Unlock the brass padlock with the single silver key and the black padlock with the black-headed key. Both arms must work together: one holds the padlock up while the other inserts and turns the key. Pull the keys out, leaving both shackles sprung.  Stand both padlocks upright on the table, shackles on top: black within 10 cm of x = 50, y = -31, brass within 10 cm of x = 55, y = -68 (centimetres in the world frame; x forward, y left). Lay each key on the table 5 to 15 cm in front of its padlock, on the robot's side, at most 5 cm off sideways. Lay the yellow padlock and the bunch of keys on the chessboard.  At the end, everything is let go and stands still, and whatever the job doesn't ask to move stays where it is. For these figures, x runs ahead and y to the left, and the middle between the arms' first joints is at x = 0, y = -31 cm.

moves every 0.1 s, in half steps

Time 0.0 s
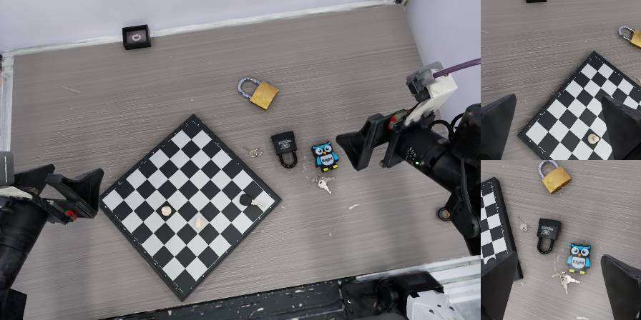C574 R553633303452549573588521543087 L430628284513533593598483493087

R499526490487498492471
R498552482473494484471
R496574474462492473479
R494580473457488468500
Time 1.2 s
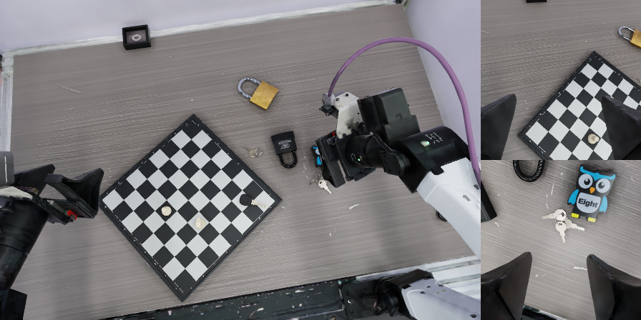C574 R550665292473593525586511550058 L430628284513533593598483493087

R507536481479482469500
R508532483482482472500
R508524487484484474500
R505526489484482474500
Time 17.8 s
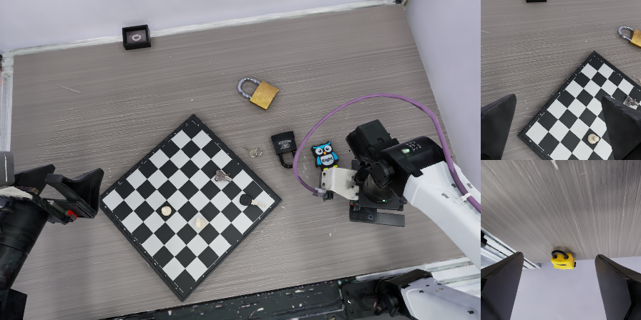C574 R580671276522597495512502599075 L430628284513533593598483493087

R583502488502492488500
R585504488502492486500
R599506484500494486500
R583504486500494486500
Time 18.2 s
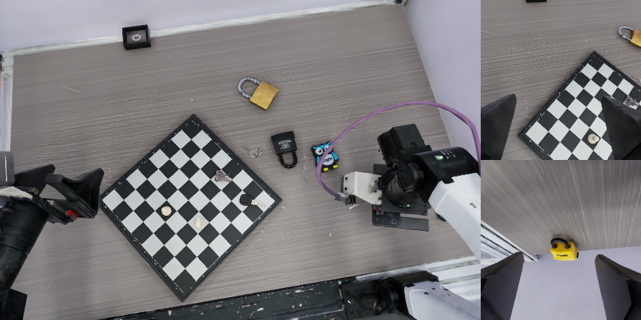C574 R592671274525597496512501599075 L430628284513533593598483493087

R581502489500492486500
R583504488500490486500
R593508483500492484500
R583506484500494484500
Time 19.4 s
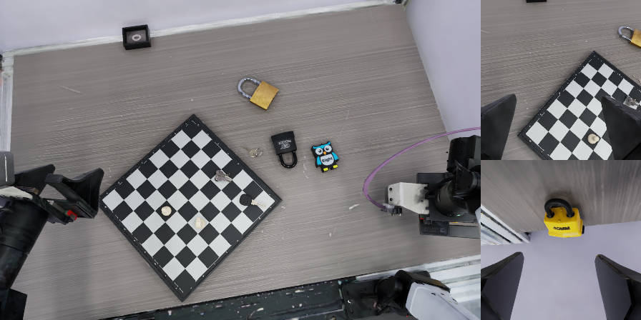C574 R617671271532595497508500600075 L430628284513533593598483493087

R531504488499500490500
R530504486499500490500
R524504486499500490500
R518504485497500492500
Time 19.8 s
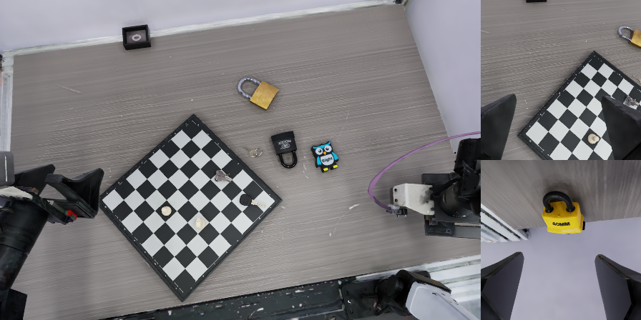C574 R619671271533594498507500600075 L430628284513533593598483493087

R514504488497500492500
R512504486497502492500
R512504486499502492500
R512504486499502492500
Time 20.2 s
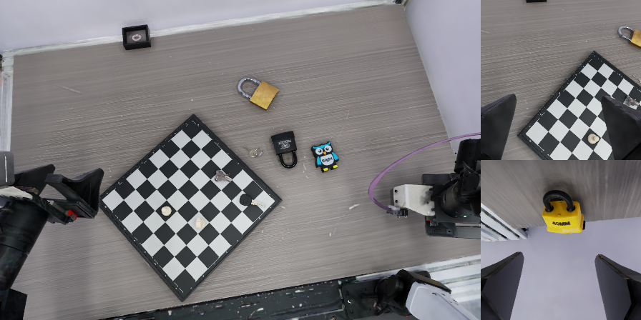C574 R620672271534594497507501600075 L430628284513533593598483493087

R510504488499502494500
R507500493
R504498499
hold
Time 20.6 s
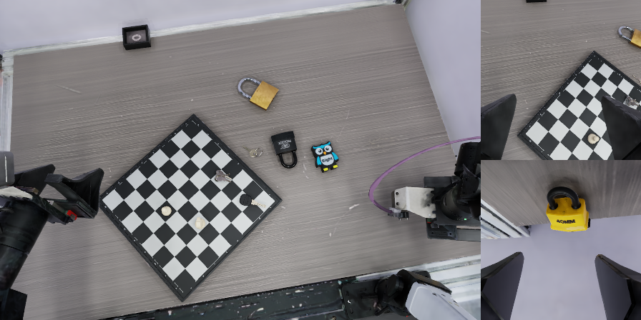C574 R621672270536593497507500600075 L430628284513533593598483493087

hold
hold
hold
R505524503
R509542507500496500500
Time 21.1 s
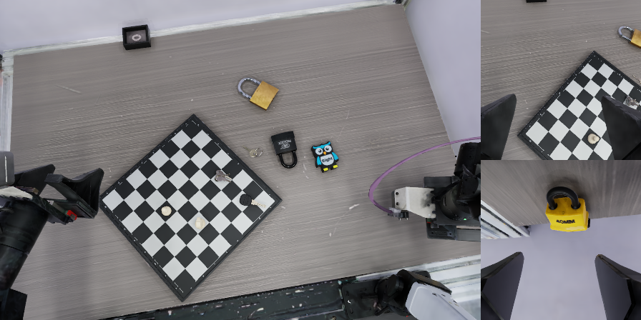C574 R621673269536593497507500600075 L430628284513533593598483493087

R512554510
R512550514498494500500
R511540519
R509532519
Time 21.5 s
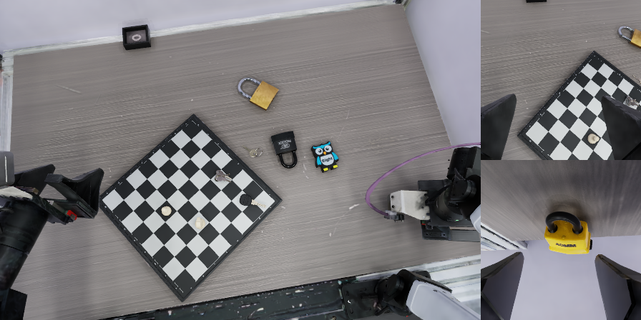C574 R622680270536593496506502600075 L430628284513533593598483493087

R506528513
R506526511
R505522509
R503522508
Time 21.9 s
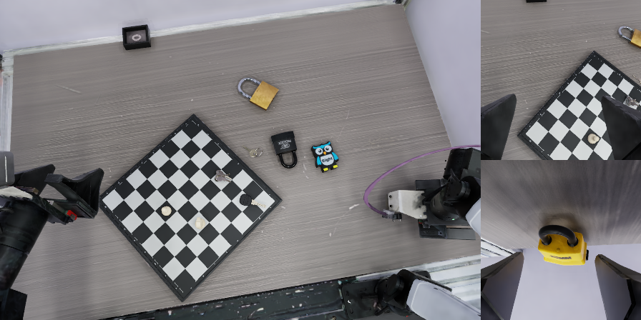C574 R623683271537593497505501600075 L430628284513533593598483493087

R501522506
R500522502
R500518502
R500512502
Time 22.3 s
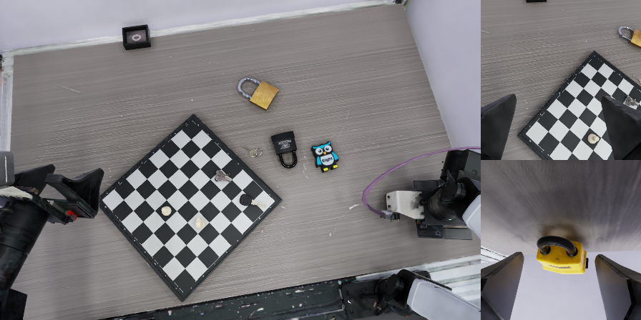C574 R623686271537593498505501600075 L430628284513533593598483493087

R501508504
R500506502
R500506500
R500506500
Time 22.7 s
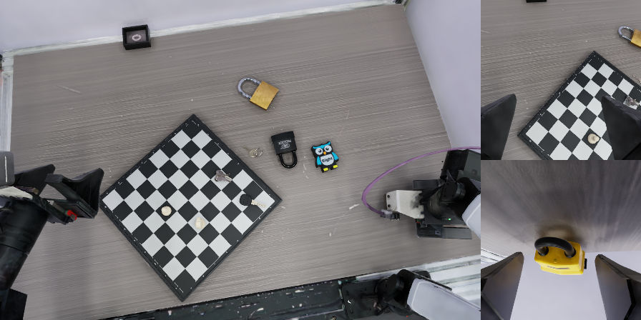C574 R623686271537593498505500600075 L430628284513533593598483493087

R500506500
hold
hold
hold
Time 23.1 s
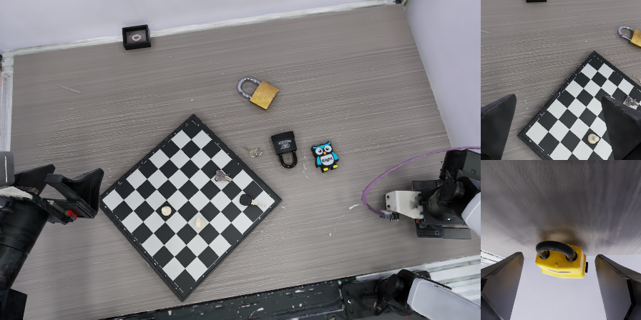C574 R623687271536593497505502600075 L430628284513533593598483493087

hold
R498498502502498502460
R498498502502498502460
R498498502502498502460
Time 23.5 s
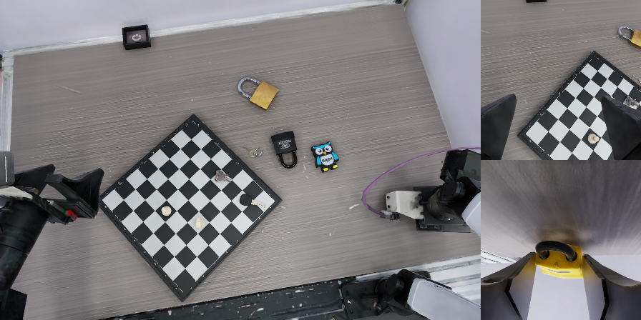C574 R623687271536593497504502600048 L430628284513533593598483493087

R498498502502500502460
R498498502502500500460
R498498502502500500460
hold
hold
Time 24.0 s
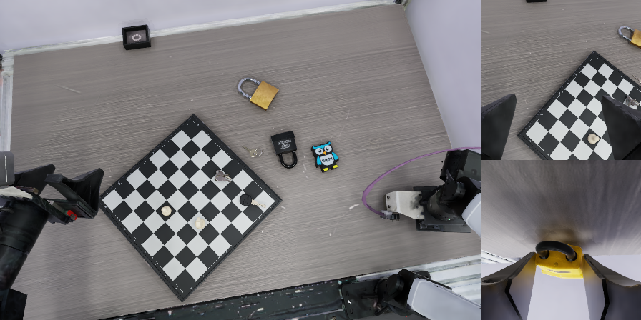C574 R623687271536593497504501600048 L430628284513533593598483493087

hold
hold
hold
hold
R495476497500498500490
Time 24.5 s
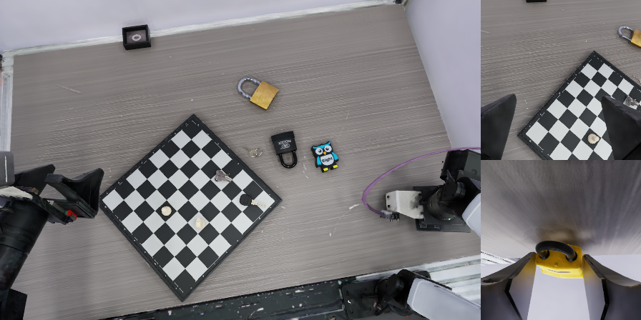C574 R623686271536593498504501600048 L430628284513533593598483493087

R489452495500496500490
R458422490500482500490
R430402488498468500490
R411410486496462501490
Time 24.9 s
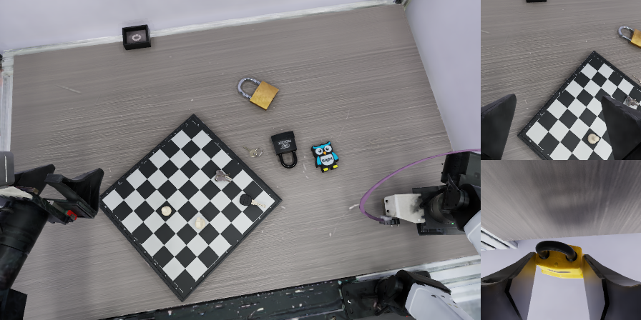C574 R617676271537593506493497600048 L430628284513533593598483493087

R410430474492466501490
R414452464488474502490
R443472466486486500490
R445470469490488499490
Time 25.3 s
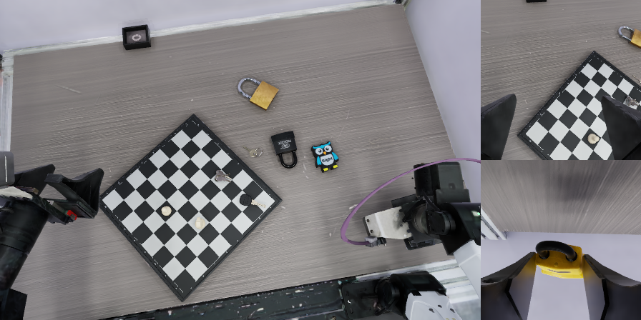C574 R603669268534594510475499597048 L430628284513533593598483493087

R442466474494488497490
R426460476497482496490
R445464481499488496490
R450466477499494496490
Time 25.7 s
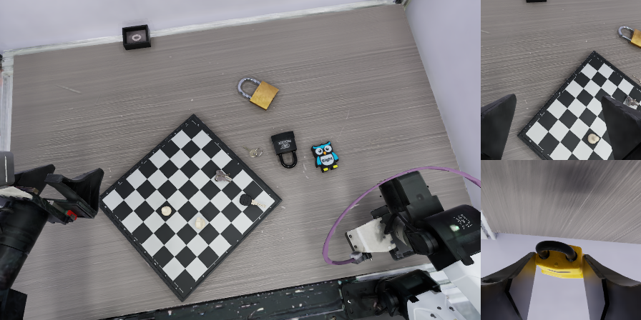C574 R592666267531594515461498592048 L430628284513533593598483493087

R448470473497494494490
R430466473499484494490
R447472481499490494490
R451474479499494494490
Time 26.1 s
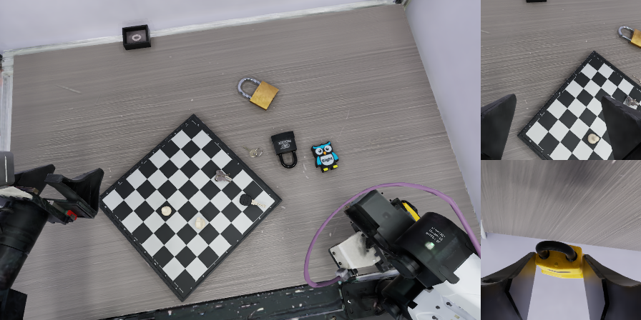C574 R581663264529594518450499587048 L430628284513533593598483493087

R448476477499494494490
R428474476499486494490
R443478482499490496490
R445480481499494496490
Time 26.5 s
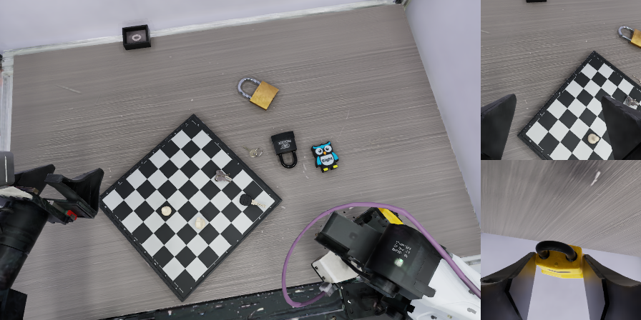C574 R570662261527594521441499581048 L430628284513533593598483493087

R443482480499490496490
R424480476499482494490
R441484482499486496490
R441486482499490496490
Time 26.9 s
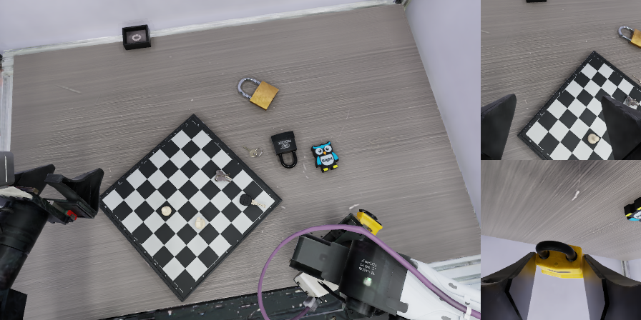C574 R559660259525594524433499574048 L430628284513533593598483493087

R439486482499488496490
R419484481501480496490
R435488483499484496490
R435490485500484498490
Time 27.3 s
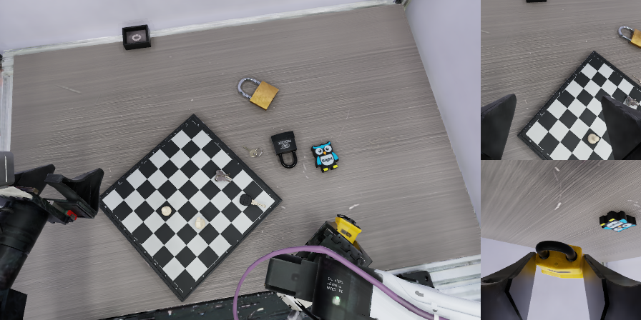C574 R548660256523594526426500567048 L430628284513533593598483493087

R431492485500484498490
R413492482501476496490
R429494486502482498490
R429496486502480498490
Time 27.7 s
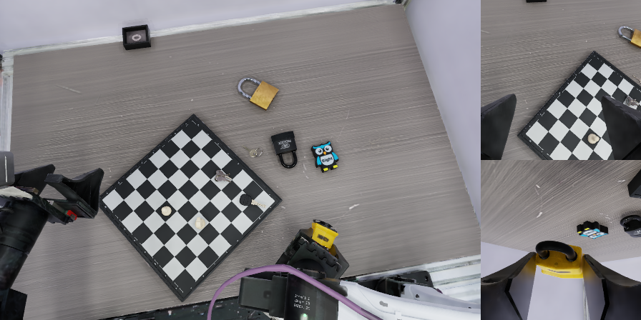C574 R537660253521594528419500559048 L430628284513533593598483493087

R429496486502478498490
R411496482501472496490
R428496488501476496490
R428500490501476496490
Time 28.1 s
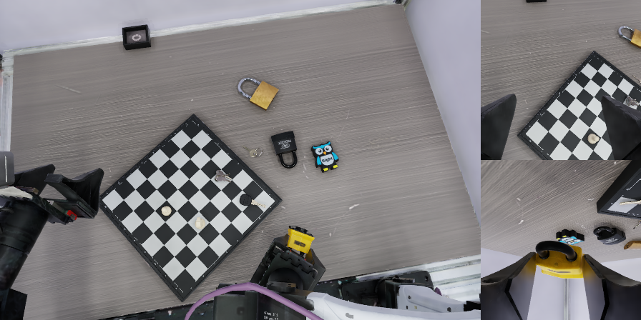C574 R526660251517594530414500550048 L430628284513533593598483493087

R426498490503474495490
R409500484503468495490
R426500488503472495490
R428502490506472497490
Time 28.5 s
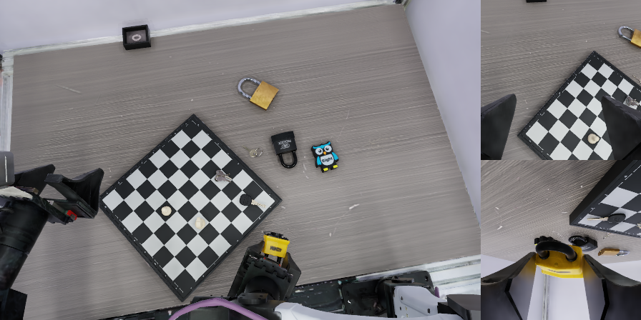C574 R515662248514594531408500540048 L430628284513533593598483493087

R426502492506472497490
R410504488506468497490
R424504490506472497490
R424508490508472497490
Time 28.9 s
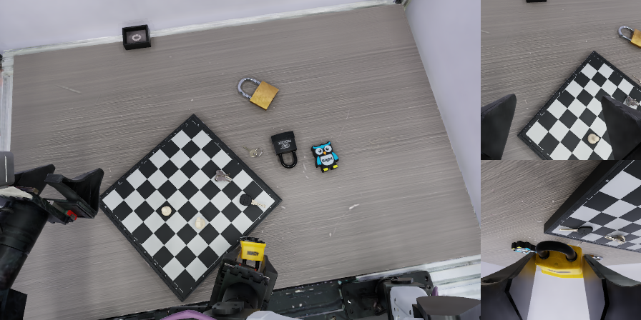C574 R504663246510594531404500529048 L430628284513533593598483493087

R424510490508470497490
R408512489508466497490
R424510490508472497490
R426516492508472497490
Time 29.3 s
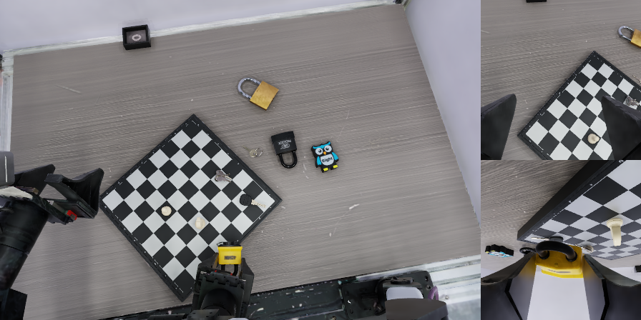C574 R493666243506594532402500518048 L430628284513533593598483493087

R424520492508470499490
R412524490508466499490
R426522490508472499490
R436526491508474499490
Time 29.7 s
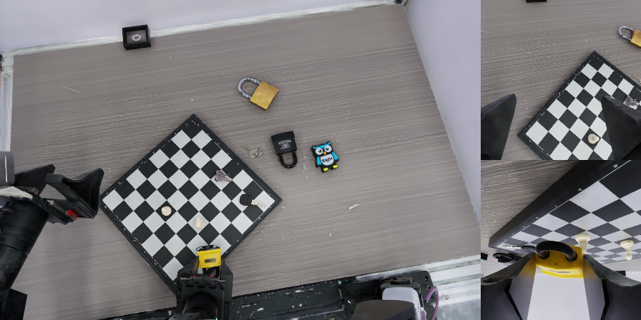C574 R484671242503594533400501506048 L430628284513533593598483493087

R447526493508476499490
R451526495508476501490
R451526495508478501490
R457520496508480501490
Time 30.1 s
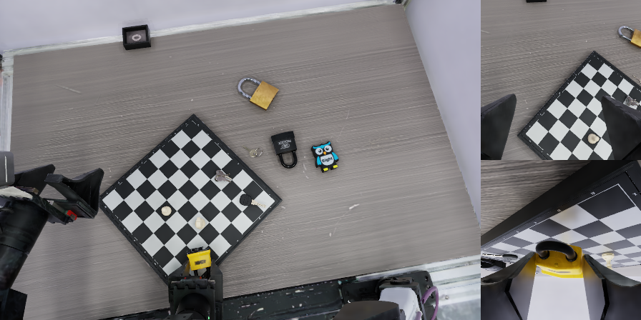C574 R479676240500594533400501497048 L430628284513533593598483493087

R463514497508484501490
R471512498508488501490
R476510499508492501490
R478512499508494501490
